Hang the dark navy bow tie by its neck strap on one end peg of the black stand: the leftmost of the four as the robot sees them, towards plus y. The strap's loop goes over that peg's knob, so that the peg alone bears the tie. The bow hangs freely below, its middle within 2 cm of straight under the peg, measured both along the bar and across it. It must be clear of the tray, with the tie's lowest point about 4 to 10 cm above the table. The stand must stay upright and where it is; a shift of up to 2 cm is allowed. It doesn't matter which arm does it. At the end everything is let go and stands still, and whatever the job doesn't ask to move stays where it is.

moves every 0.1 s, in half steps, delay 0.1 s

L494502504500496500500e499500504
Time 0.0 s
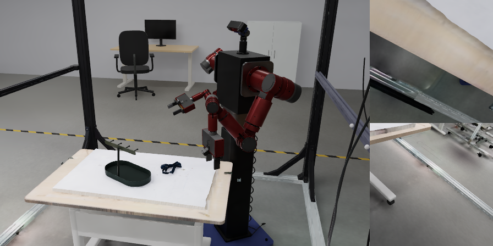C520 R470683821413536467456471585078e596652867 L528684614503600502466499594077e570662627

L478510513502488501500e491498512
L456520527506478502500e486498522
L436526541507470505500e477496534
L423532553507462505500e472492543
L415538565508458503500e467488550
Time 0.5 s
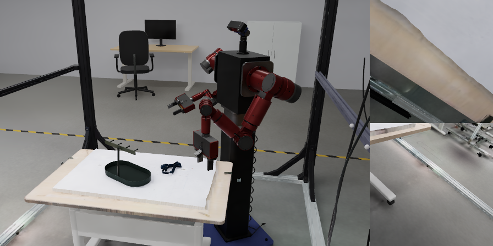C520 R470683821413536467456471585078e596652867 L517689621500600506447495585077e566661633

L409540575506456502500e464484557
L407538586506456502500e463480561
L409536593508456503500e465476562
L415534595506458502500e467474561
L425530596503464503500e473474558
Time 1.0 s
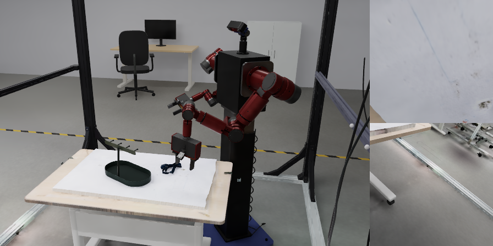C520 R470683821413536467456471585078e596652867 L493700641494599510416489554077e558656647

L434524593503468503500e478474556
L447518587505474504500e480474548
L458510574502480505500e486478539
L471508557501486503500e489482530
L483504534502492501500e493488519
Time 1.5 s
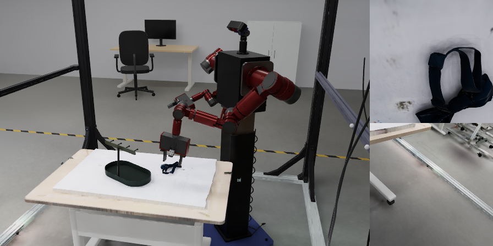C520 R470683821413536467456471585078e596652867 L478706663487599510406485530077e553651659

L493500512e497496508
hold
hold
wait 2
L495512507
L490524511
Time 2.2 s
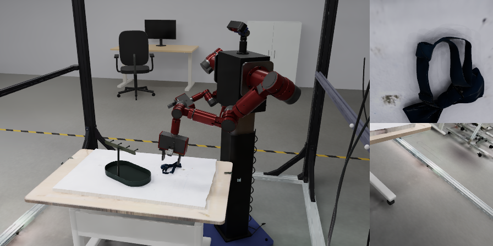C520 R470683821413536467456471585078e596652867 L476707666487599510405485527077e551649661

L482548521503500499500
L475566529504500499500
L482562521e478476477
L490556511e480474478
L497542497
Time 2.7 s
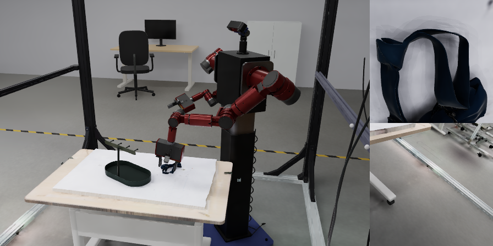C520 R470683821413536467456471585078e596652867 L471721672487598513405484527077e548644659

L499522497
L500510500503500499495
L501502498503500499495
L499500497500500500494
L500500500498500499494
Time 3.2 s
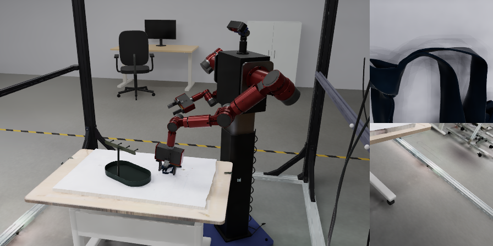C520 R470683821413536467456471585078e596652867 L471725672487598513405484527072e546641657

L500500500500500500494
L500500500500500500494
L501502498500500500494
L500500500500500500494
L500500500500500500494
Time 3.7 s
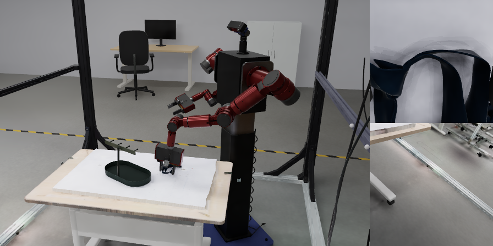C520 R470683821413536467456471585078e596652867 L471725672487598513405484527062e546641657

L500500500500500500495
L500500500500500500495
L500500500500500500507
hold
hold
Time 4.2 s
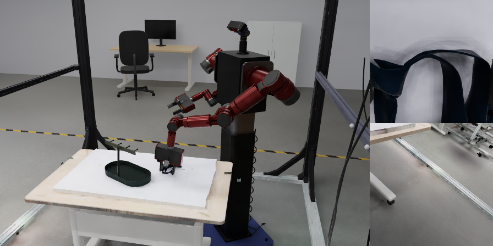C520 R470683821413536467456471585078e596652867 L471725672487598513405484527060e546641657

hold
L498486499
L498472499
L491452497488506510500
L487438495476512519500
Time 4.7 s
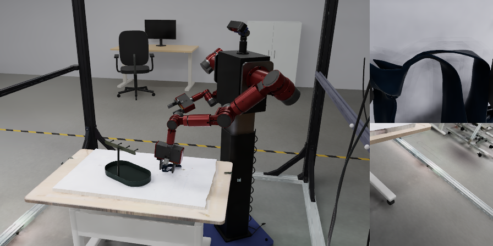C520 R470683821413536467456471585078e596652867 L470720671486598510405484528060e547643658

L486440497465516526500
L481442493457520529500e532546501
L481448495457522531500e526540486
L477452487454524534500
L475456487452524534500
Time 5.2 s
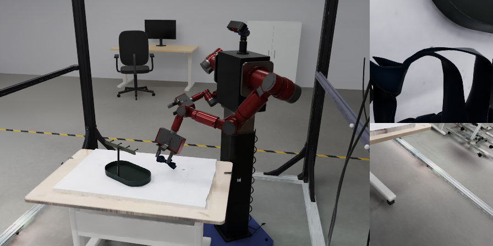C520 R470683821413536467456471585078e596652867 L464703668459589480418474551060e555654659

L473458486452522532500
L469458485452522532500
L466458481452524534500
L463460478452522534500e525524484
L461462478452522532500e522520487
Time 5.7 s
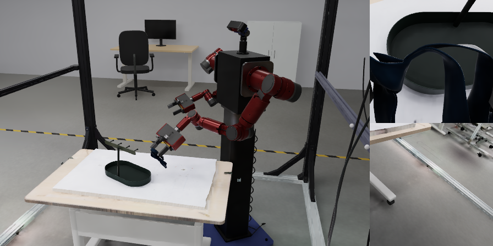C520 R470683821413536467456471585078e596652867 L455690664428555459440481578061e559660653

L462470482461518526500
L459468477464516523500
L468472482475510516500
L478482486486506510500e508506507
L489490494494504504500e514512516
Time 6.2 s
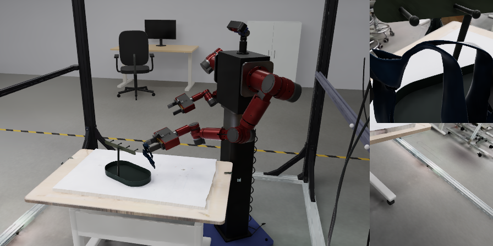C520 R470683821413536467456471585078e596652867 L445682660413525458455496589060e560661649

L503504497
L500500500
hold
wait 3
L489498494499498502500
L479496488501496503500
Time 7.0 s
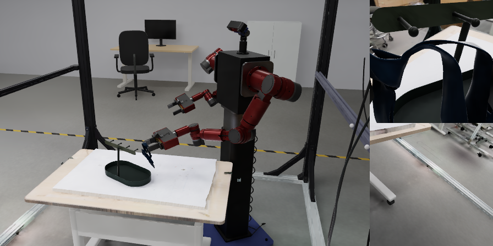C520 R470683821413536467456471585078e596652867 L444681659412523458456496590060e561662650

L471494481502496505500
L466492477501496509500e481482517
L473494480e488488515
L482500485
L485498484
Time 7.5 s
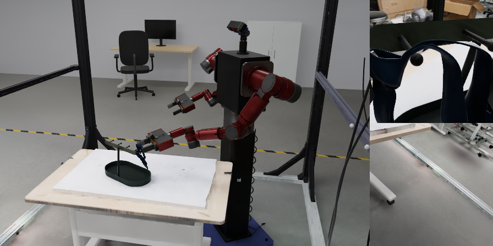C520 R470683821413536467456471585078e596652867 L437681654413520455453494588060e557658652

L487498483
L487502483
L490504481
L497508486
L503514491
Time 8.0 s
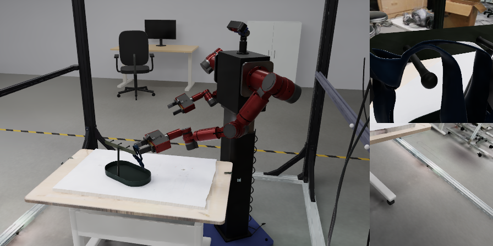C520 R470683821413536467456471585078e596652867 L434681650413520455453493588060e555655651

L503508497
hold
hold
hold
L500502500500500500517
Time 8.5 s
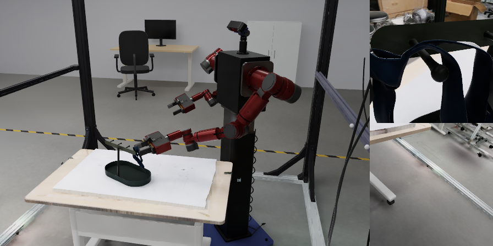C520 R470683821413536467456471585078e596652867 L435682649413520455453493588060e555656650

L500500500500500500517
L500500500500500500506
hold
hold
hold
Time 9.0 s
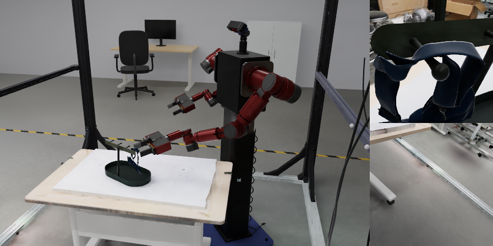C520 R470683821413536467456471585078e596652867 L435682649413520455453494588077e556656650

L514496509
L529494519
L554496534
L572492547
L560496539
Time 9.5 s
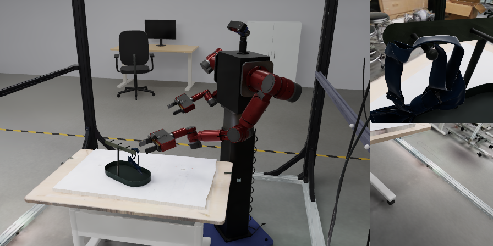C520 R470683821413536467456471585078e596652867 L443680654413519455453494588077e561661651

L542500526e541530523
L521500514e525516520
L507506505
hold
hold
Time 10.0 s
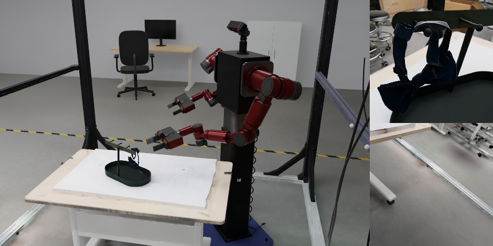C520 R470683821413536467456471585078e596652867 L450680659413520455453494588077e569667655

hold
hold
hold
hold
hold
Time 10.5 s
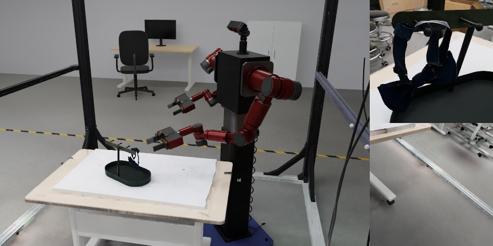C520 R470683821413536467456471585078e596652867 L450680659413520455453494588077e569667655

hold
hold
hold
hold
hold
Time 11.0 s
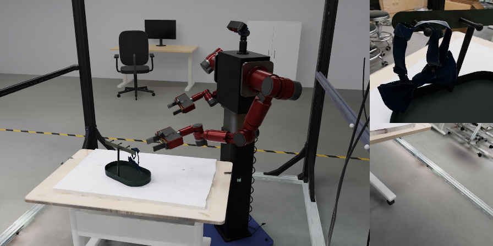C520 R470683821413536467456471585078e596652867 L450680659413520455453494588077e569667655

done
